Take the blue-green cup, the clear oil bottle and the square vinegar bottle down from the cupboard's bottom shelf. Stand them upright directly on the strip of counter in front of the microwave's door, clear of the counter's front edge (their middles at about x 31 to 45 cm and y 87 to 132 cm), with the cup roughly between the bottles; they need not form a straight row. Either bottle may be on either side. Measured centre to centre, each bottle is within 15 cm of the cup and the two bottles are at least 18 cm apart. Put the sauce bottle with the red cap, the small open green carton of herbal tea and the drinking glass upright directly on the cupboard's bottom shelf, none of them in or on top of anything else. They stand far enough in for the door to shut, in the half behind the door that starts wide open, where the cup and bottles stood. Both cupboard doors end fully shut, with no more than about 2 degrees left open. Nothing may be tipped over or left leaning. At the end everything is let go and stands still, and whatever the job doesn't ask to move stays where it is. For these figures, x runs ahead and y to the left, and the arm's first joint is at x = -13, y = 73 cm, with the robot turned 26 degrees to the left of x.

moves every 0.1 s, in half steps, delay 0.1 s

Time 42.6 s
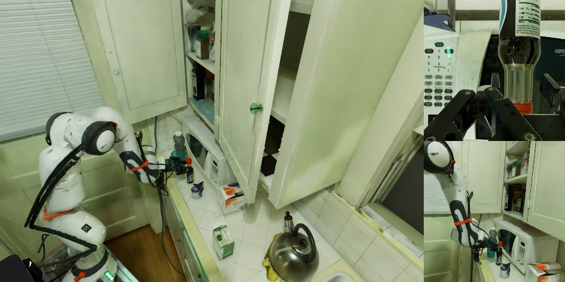C536 R473719490583538542455500589051e402600396

R501498498501502498460
R501496498501502498461
R501496498501500498466
R501496498501500498467
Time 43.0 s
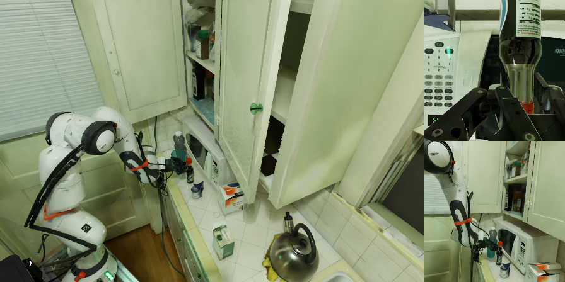C536 R473719490583538542455500589033e401599396

R499482497501500498467
R497466496
R496452495
R494438494
R492444493
R491456491
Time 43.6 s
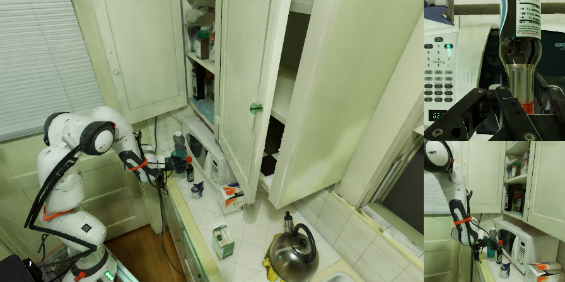C536 R473715490583537542456499590033e401599395

R491470491
R494478490
R495482493
R498488495
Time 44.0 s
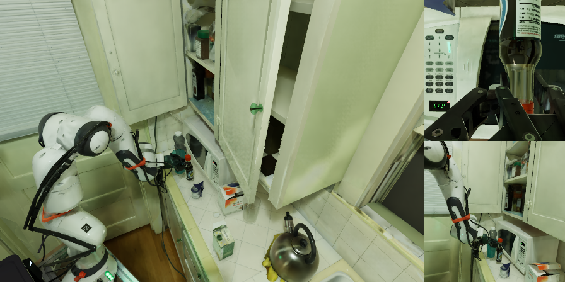C536 R473713490583537542455499589033e399597392

R499494497
hold
hold
R504504502
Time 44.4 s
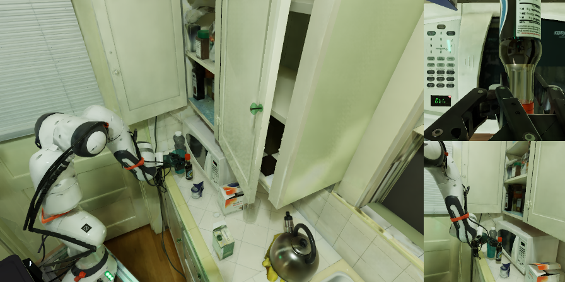C536 R472711489583537542455500589033e398596390

R504502502
R504502502
R504502502
R504502502
R503502504
R503502504
R500502504
R500502504
R497476510500504500490
R495450513500508500490
R497408523500508500490
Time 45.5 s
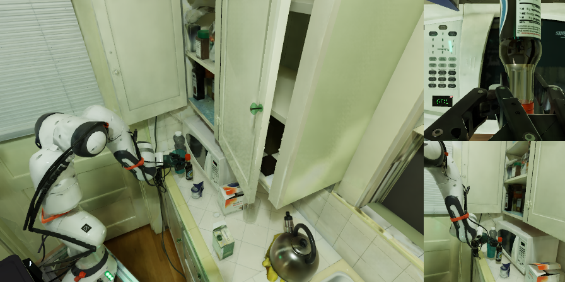C536 R472710489584538539457500590033e397596389

R499372531
R503346536503502499490
R506336535503502499490
R509336534
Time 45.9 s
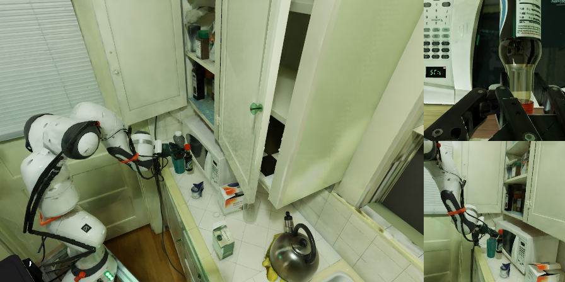C536 R472694494585538537460500592033e394594384

R511340534
R515346535
R519350536498502499490
R526352539
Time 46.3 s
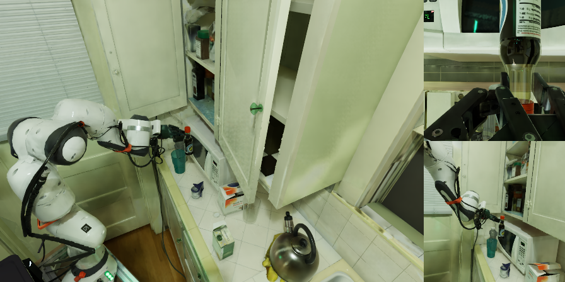C536 R474670499585538537460499592033e390592376

R529354543498500499490
R536358547500496500490
R545360547500494500490
R558372548500492500490
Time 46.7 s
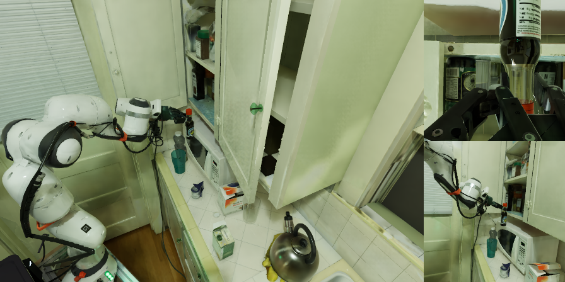C536 R477644506584538538460499591033e389592373

R570380547499492497490
R580408550498494499490
R584434555
R590464560
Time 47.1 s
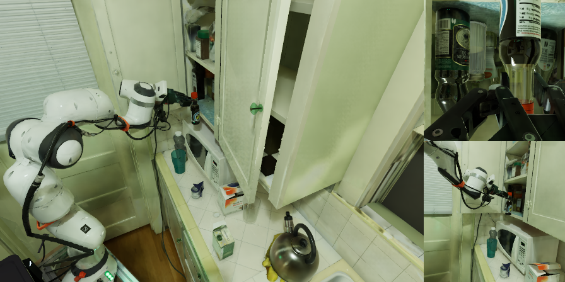C536 R485627509584537540457499590033e391592375

R596480566
R600494568500502500490
R603502570
R603506570500504500490
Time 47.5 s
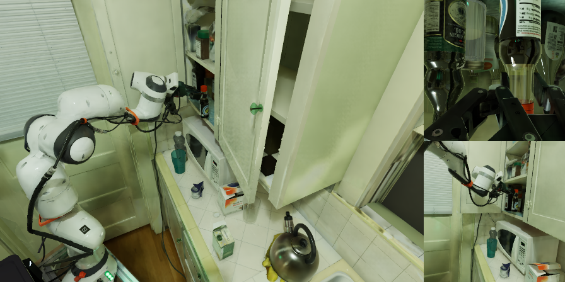C536 R497622515583538540457500590033e397594382

R605508571
R605506571498504499490
R601506569
R578506558
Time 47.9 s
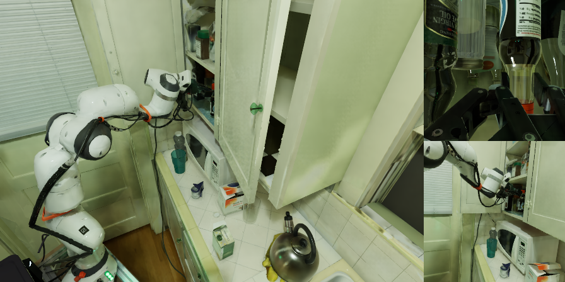C536 R510622521584539538459500591033e404598392

R569510553501502498490
R560510549
R550510543
R545516538501502498490
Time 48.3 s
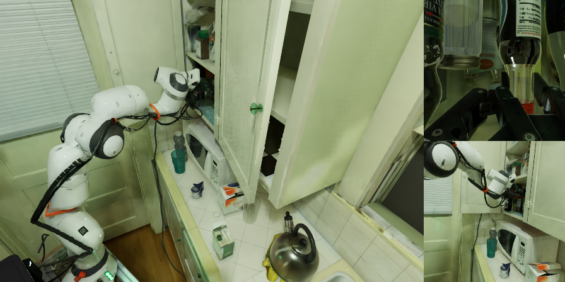C536 R520622527584538537460500591033e411603399

R540522535
R536526531
R529524527
R520524522
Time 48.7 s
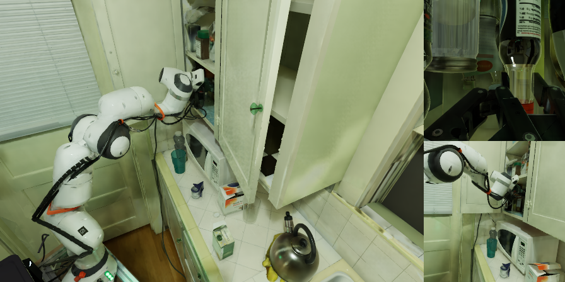C536 R524624529585538537460499592033e413606402

R512524516
R508526511
R504528509
R503530506
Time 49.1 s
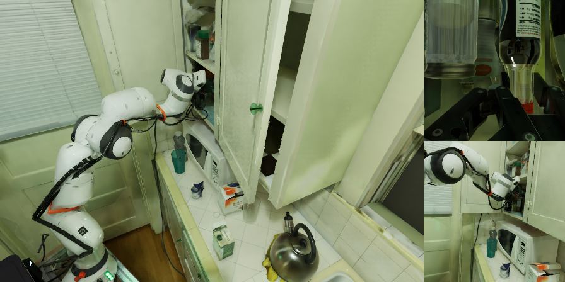C536 R525625529585538537460499592033e414607403

R503528506
R502524505
R502522505
R502520505
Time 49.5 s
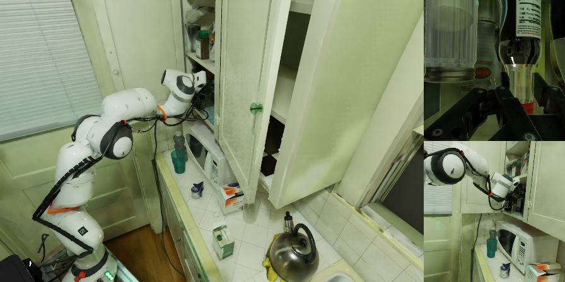C536 R525626530584538537460500591033e414607404

R502520505
R500518504
R498512504
R498504504
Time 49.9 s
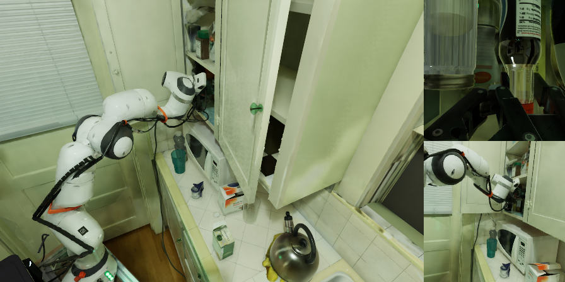C536 R525629530585538537460500592033e415608404

hold
hold
hold
hold
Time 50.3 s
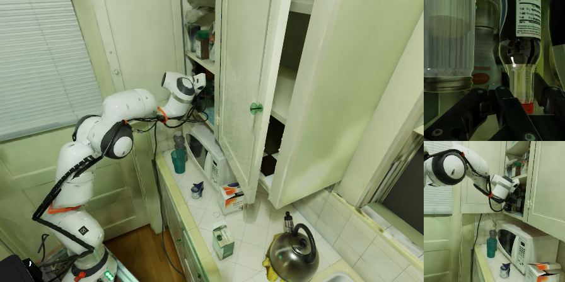C536 R525629530585538537460500592033e414608404

R501500498498502499518
R501500498498502499518
R501500498500502500518
R501500498500502500511
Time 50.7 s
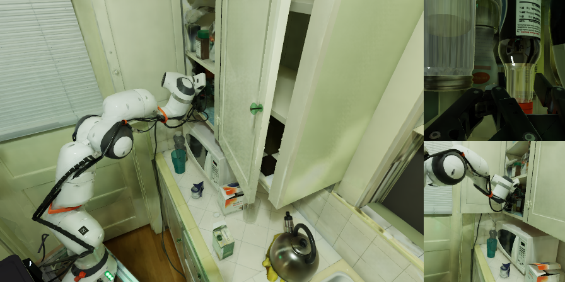C536 R525628530585537537460500592049e414608404

R475504487498498504500
R453504474496494507500
R427500463494490511500
R408498452493486512500
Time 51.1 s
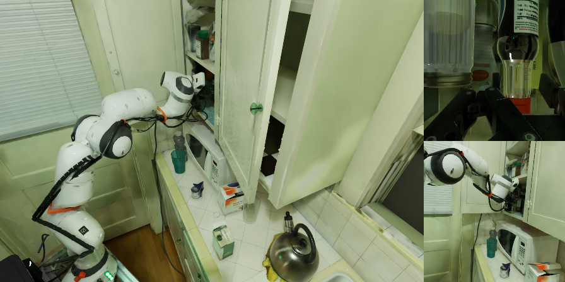C536 R522627530585537538459500591051e412606402

R396500441493482517500
R390506434492476519500
R412512441491480516500
R415518434493476517537
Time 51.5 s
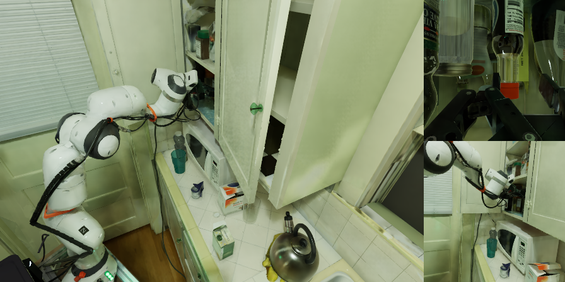C536 R510623524579542544452498588051e406599393

R415520431492472519537
R410520426494468519534
R406516422494464519524
R401514419493460517514
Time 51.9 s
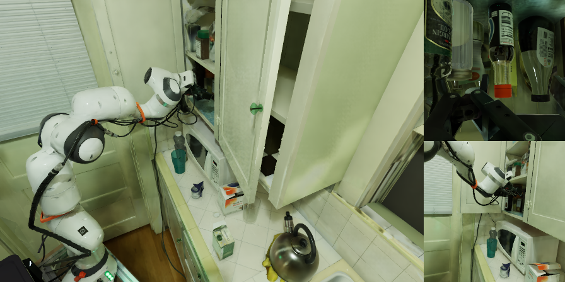C536 R502624518570548552442495582079e400595384

R414514428495466513505
R414514433494464511500
R409516437494458511500
R402514458497450510500
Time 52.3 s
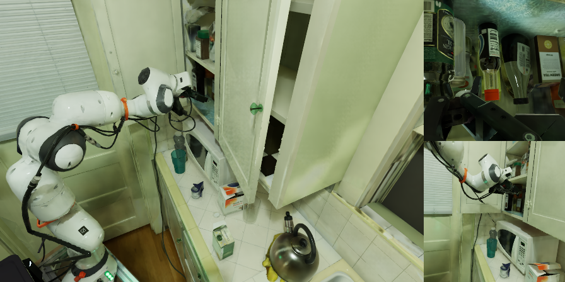C536 R489623509554555564428491569088e393592372

R402512474499446506500
R419512506503444499500
R439514533505444496500
R460516560509450491500
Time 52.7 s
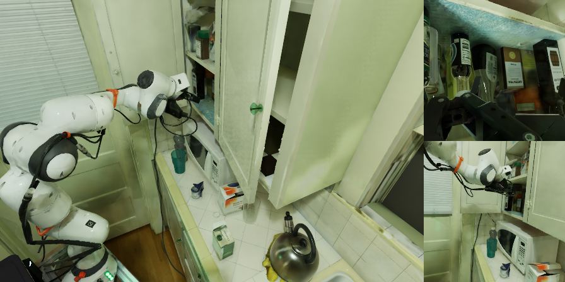C536 R478623508534555576413489547088e393591365

R476516578513454489500
R494508595516462484500
R508502607517468482500
R518500613518474480500
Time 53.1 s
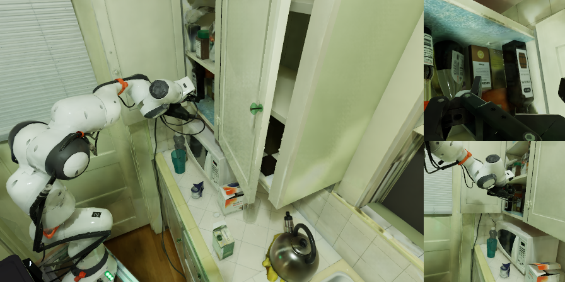C536 R475627517520549585405488529088e397592368

R523498617518476480500
R526496619518476480500
R526496615517478482500
R524496590513484484500
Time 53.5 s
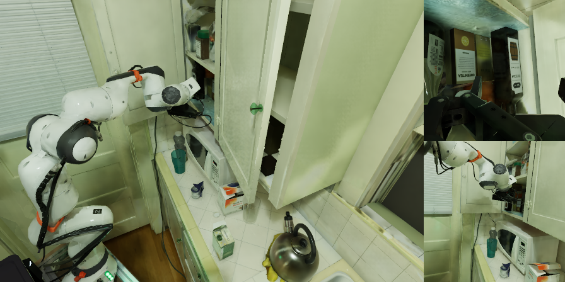C536 R477627532511539592401492515088e397595385

R525500580512488486500
R525500571511488488500
R525500564512488491500
R524502556511488492500
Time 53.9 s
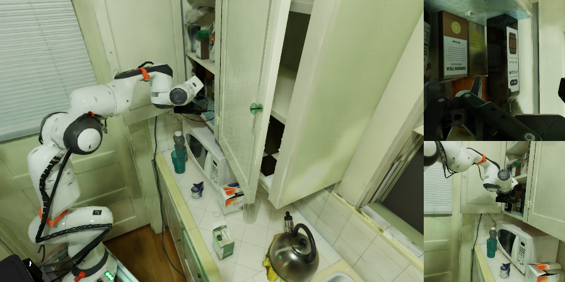C536 R478627541508534594401496510088e396598395

R519502545507492495500
R516504538507494495500
R510504535507494495500
R509506534509492496500
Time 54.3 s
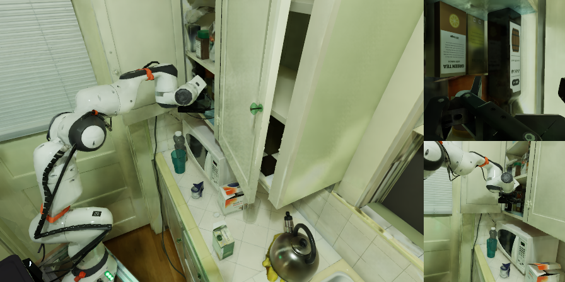C536 R480628546505532595400498506088e396601402

R510506533508492498500
R512508532508494498500
R513508530508494498500
R511506526506494497500
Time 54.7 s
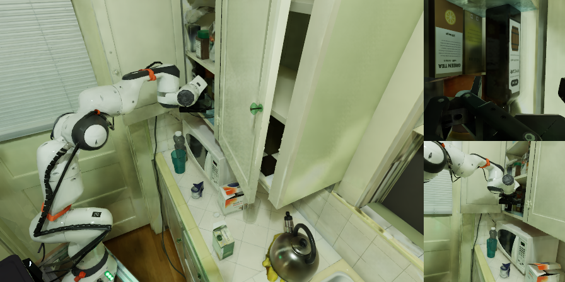C536 R480628549503530595400499504088e397603404

R510504519505496498500
R510502515505496498500
R508502511505496498500
R508502511
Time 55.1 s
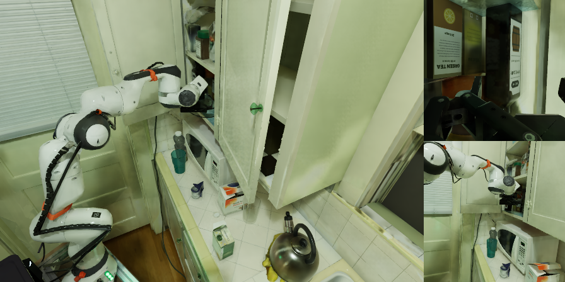C536 R481629550503529596400500503088e397604406

R508502511
R507504508
R505504507
R503502504
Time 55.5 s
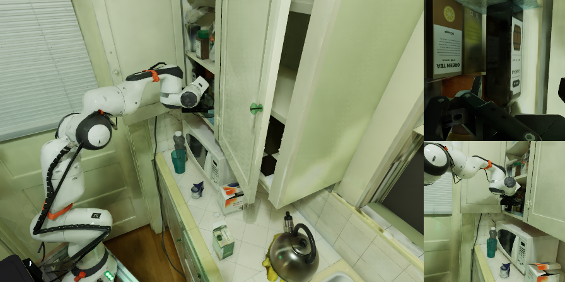C536 R482629551501527596400500502088e398604407

hold
hold
hold
hold
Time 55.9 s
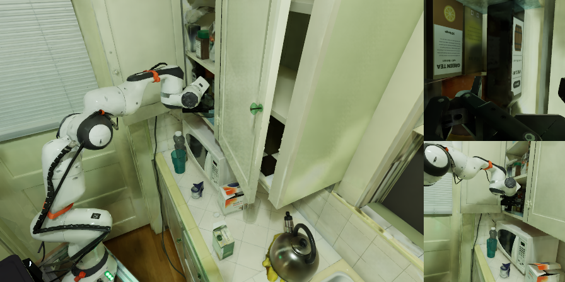C536 R482629552501527596400500501088e399605407

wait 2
R502498517506500501500
R508498536513498500500
R512502554516498500500
R516510563517496498500
